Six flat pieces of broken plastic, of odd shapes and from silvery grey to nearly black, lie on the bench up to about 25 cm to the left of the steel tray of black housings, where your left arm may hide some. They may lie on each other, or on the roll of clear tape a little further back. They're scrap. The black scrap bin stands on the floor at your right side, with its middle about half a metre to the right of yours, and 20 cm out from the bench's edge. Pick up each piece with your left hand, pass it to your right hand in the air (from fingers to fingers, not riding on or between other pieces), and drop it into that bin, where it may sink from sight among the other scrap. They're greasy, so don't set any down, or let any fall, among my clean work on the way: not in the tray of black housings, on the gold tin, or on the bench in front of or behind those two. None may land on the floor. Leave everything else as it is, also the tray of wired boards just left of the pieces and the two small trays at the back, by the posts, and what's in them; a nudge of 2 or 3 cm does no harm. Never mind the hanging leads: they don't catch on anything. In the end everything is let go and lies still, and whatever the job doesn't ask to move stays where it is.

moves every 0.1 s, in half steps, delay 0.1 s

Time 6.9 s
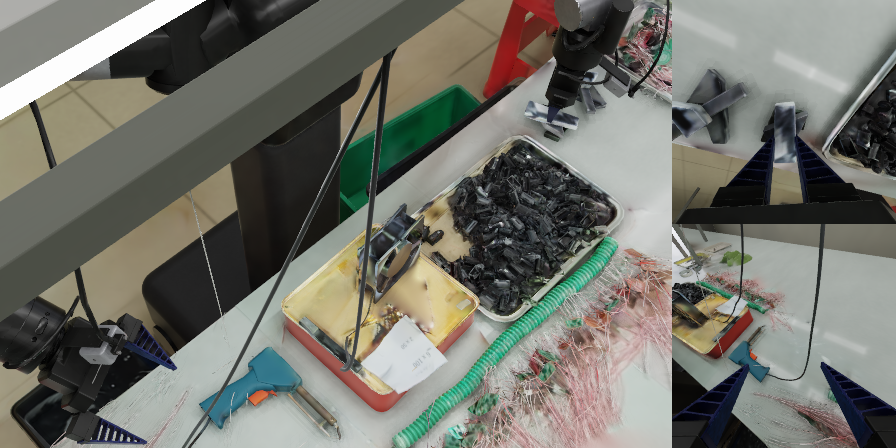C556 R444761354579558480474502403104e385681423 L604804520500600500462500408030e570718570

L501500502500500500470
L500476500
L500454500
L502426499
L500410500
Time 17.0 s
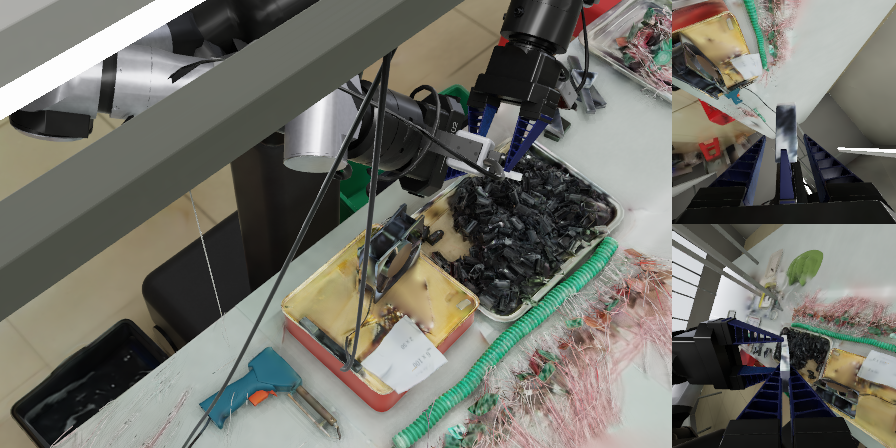C556 R546711415574562525472563427010e432646393 L549715415472563427561453436058e596709516

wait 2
L511474530
L525448562
L520460540
L507488508
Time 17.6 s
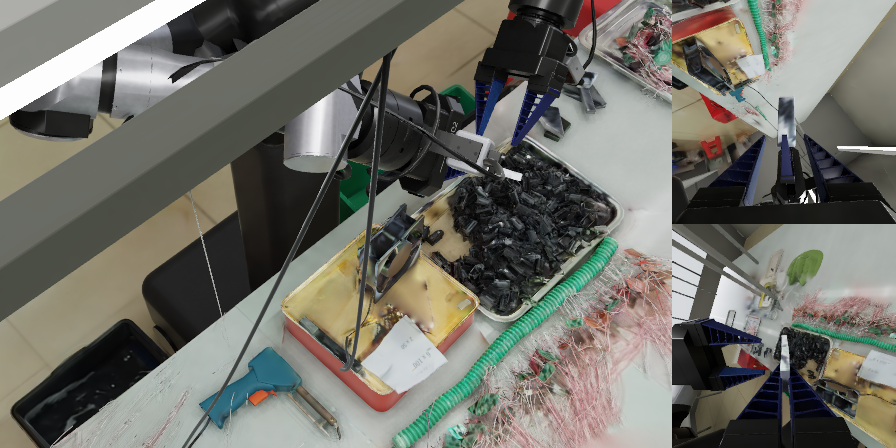C556 R546711415574562525472563427010e432646392 L552709422472563428561453436058e597706520

hold
hold
R493510483501504504491e495504497
R471538438507512508491e479522492
R432578383515524516491e456546486
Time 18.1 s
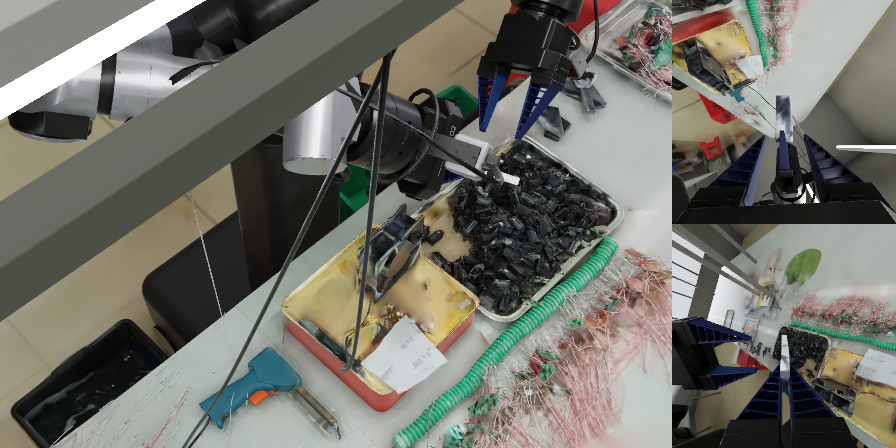C556 R543714410573564523468563429010e429650392 L552708423472563427561453436058e597705521

R380624350527536527491e434566488
R323662352536542535491e416578498
R264690386542544537491e403584516
R217698446551544539491e397580539
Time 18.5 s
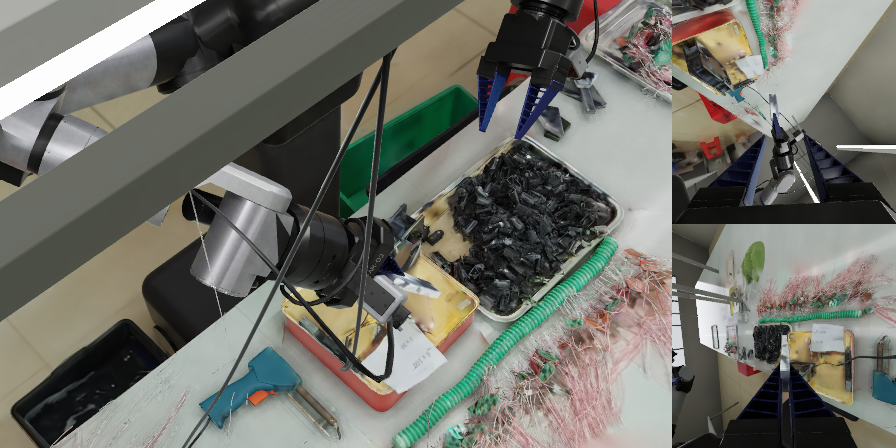C556 R515741384565573521442565452010e417661391 L552708423472563427561453436058e597705521

R323614486532528524491e442540530
R319600531533526521491e442540542
R259608582546532522491e422546567
R324582567535526519491e448530549
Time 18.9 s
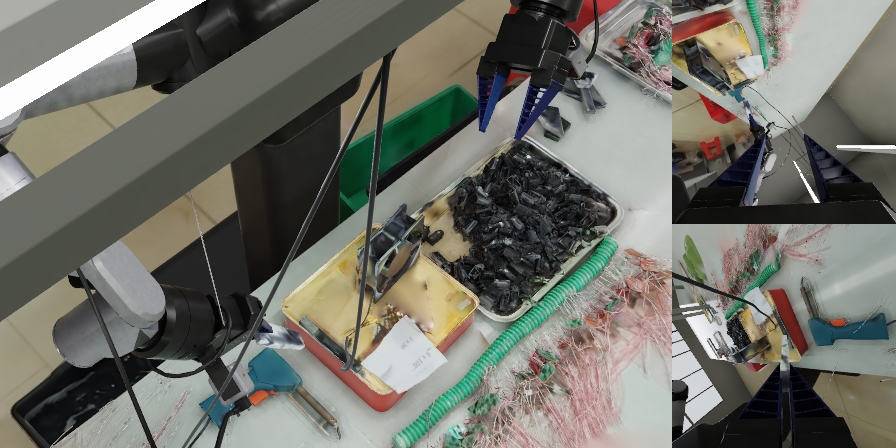C556 R469769385555578530422561485010e402672399 L552708423472563427561453436058e597705521

R355548582531522512491e460518549
R337538617536526510491e453518566
R335534634538528514491e456512571
R413510580521516506491e477504542
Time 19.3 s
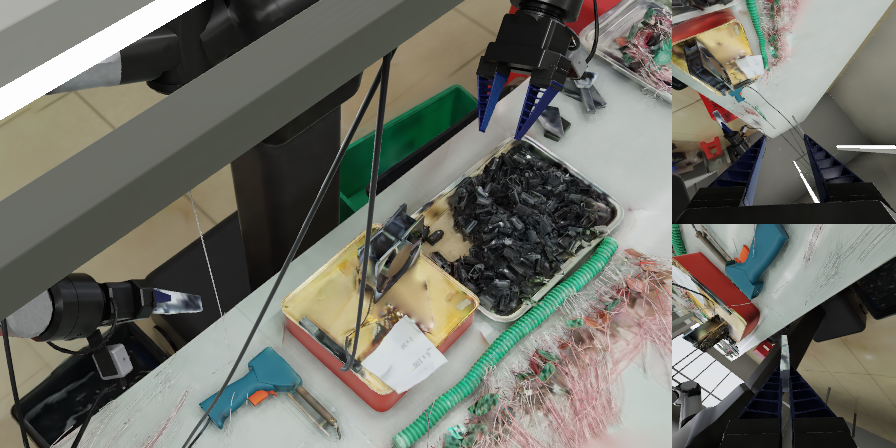C556 R433780407554574540417553515010e391677412 L552708423472563427561453436058e597705521

R469502530507508502491e492500515
R495500504
hold
R503500495
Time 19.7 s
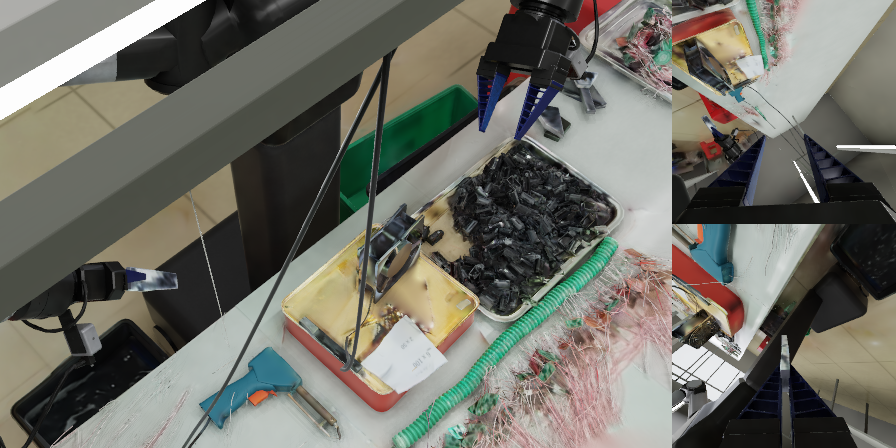C556 R425781415555572542417550523010e388677416 L552708423472563427561453436058e597705521

R503500495
R503500497
R501500498
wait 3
R494506493496500501491e498504501
R473526481487500504491e495512510
R443556463476498509491e488526522
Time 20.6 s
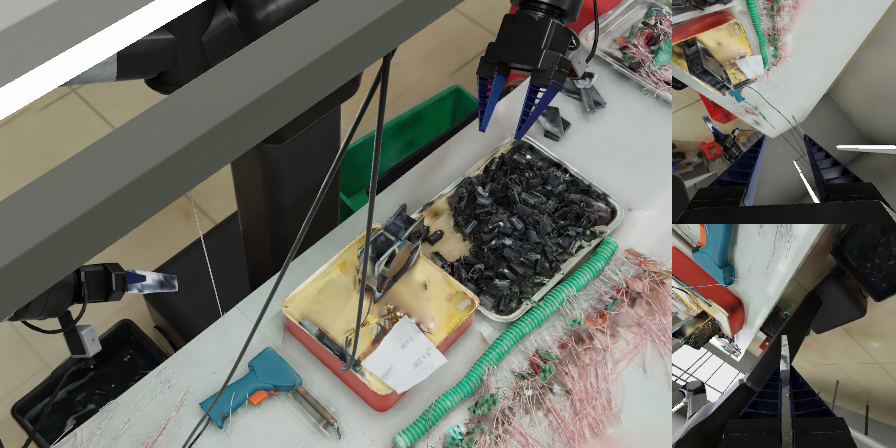C556 R425782413555574540416551521010e388678417 L552708423472563427561453436058e597705521

R414580455467498516491e482540532
R395600450460498520491e481552541
R379616457457496525491e483566547
R373626471460492526491e489582547
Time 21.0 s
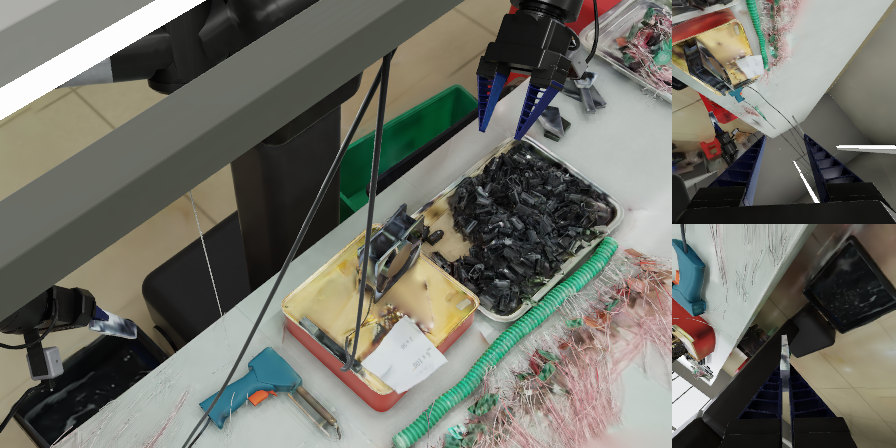C556 R402804402541590517409541503010e385690425 L552708423472563427561453436059e597705521

R377636493465488529491e499594546
R390644516472482531491e511604543
R413648538480476531491e523608537
R441646555485470527491e536610531
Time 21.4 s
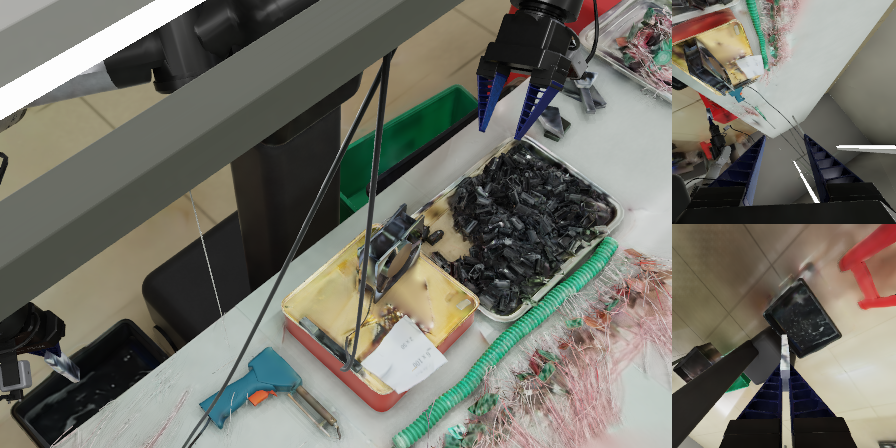C556 R380830403521598501403521485010e386707433 L552708423472563427561453436059e597705521

R472640567492464523491e547606526
R498628570498460521491e556598519
R521612563501458516491e558586514
R537594554501458512491e557572510
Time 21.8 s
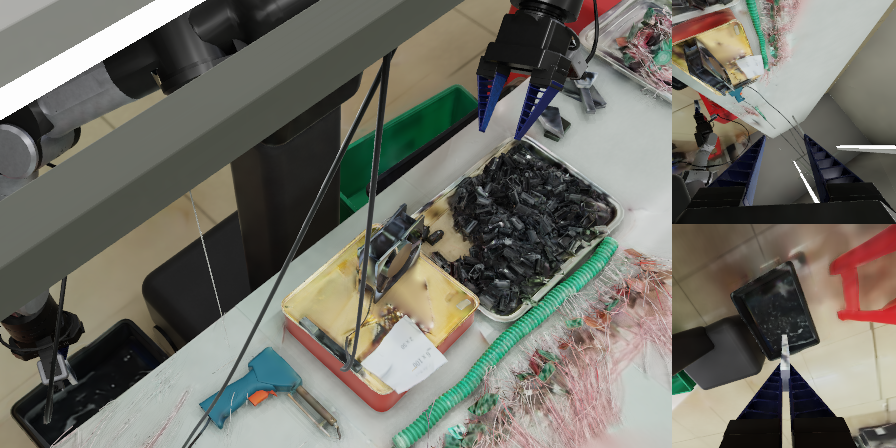C556 R375858417504600499410503457010e395728439 L552708423472563427561453436059e597705521

R540572544500464508491e552556507
R536550531501472504491e539540505
R520528519501482504491e525524501
R508512506501494502491e510510499
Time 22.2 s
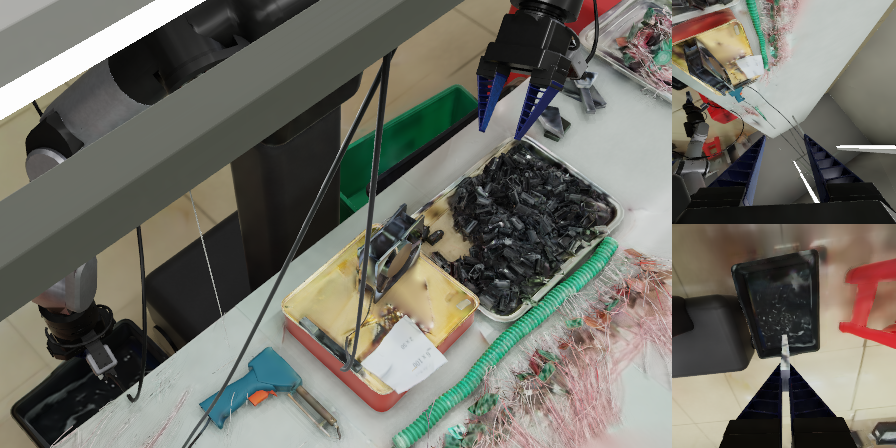C556 R383872425499600499423499436010e405739440 L552708423472563427561453436059e597705521

R501504502
hold
hold
hold
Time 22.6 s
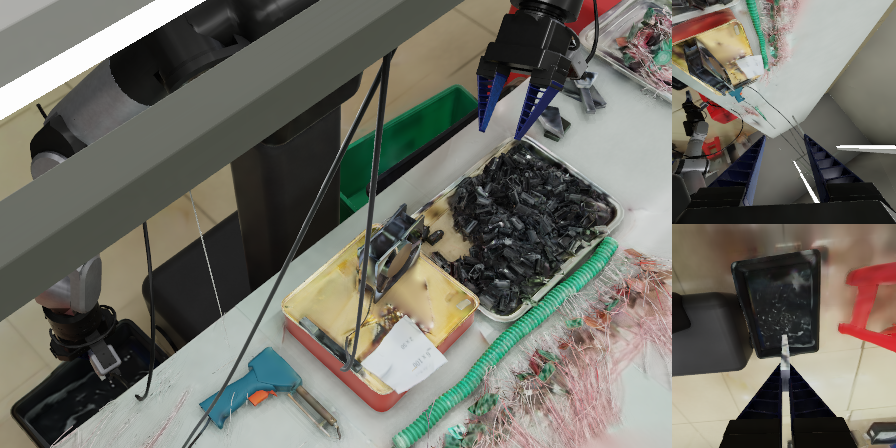C556 R382872425499600500423499436010e406740440 L552708423472563427561453436059e597705521

hold
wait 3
R501500502500500500539
R500500500500500500539
R500500500500500500529
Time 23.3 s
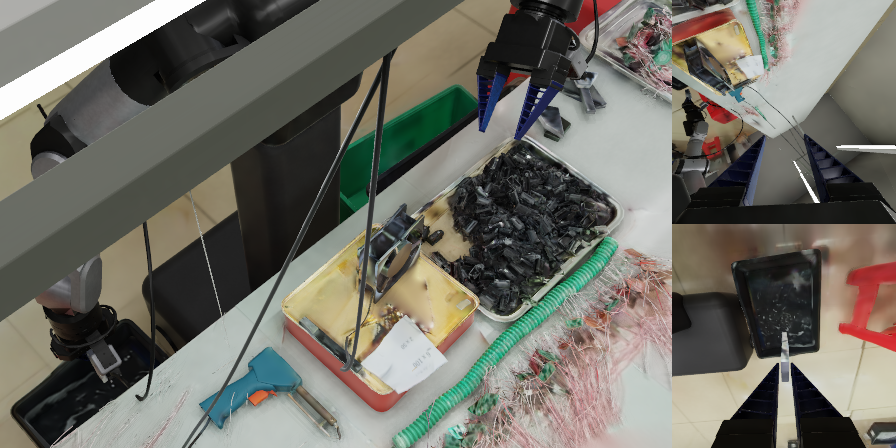C556 R383872425499600500423499436028e406740440 L552708423472563427561453436059e597705521

R500500500500500500509
hold
hold
hold
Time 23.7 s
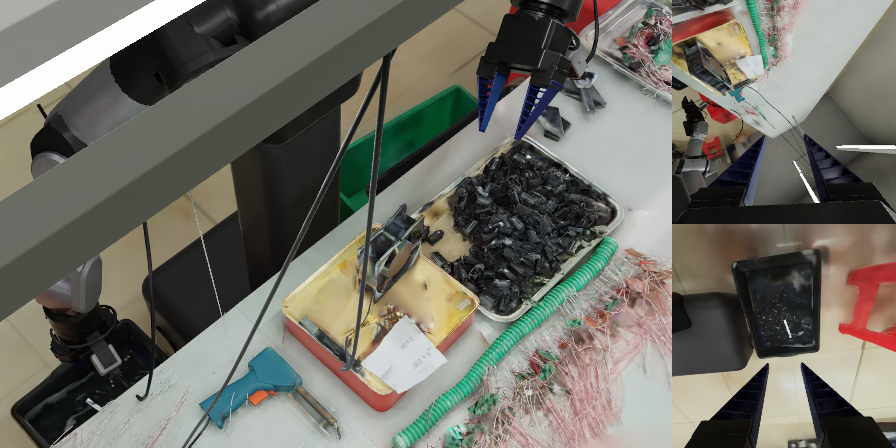C556 R383872425499600500423499436047e405739440 L552708423472563427561453436059e597705521

R506472498501498498500
R512446497500498494500
R514418498502494491500
R522404498503494489500
